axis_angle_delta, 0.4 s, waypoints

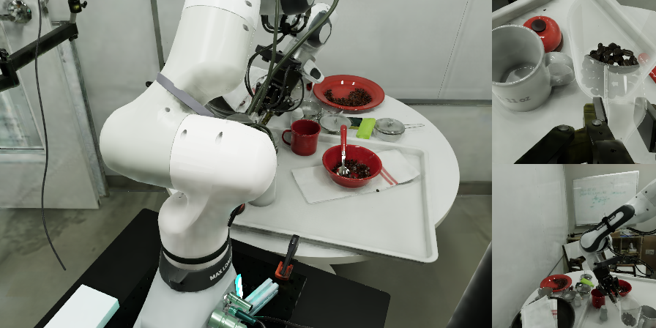R 527 102 161, -63 30 -72, 43 90 0, 25. Camera -423 -278 812, 72 32 -62, 40 -91 0

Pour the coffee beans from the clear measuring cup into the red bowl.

position: 0.4 -0.8 0.8; rotation: -0.55 -0.70 -0.45 1.5; gripper: 0.0
